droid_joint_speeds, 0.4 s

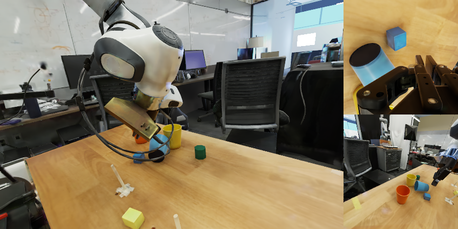R joints -5 18 -6 -125 50 123 -70, 526 32 114, 0 63 -78, -40 71 57, 12. Camera 289 -464 331, 60 75 -29, 76 -64 -10

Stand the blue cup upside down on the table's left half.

[0.03, -0.09, 0.15, -0.25, 0.90, 0.94, -1.63, 0.20]
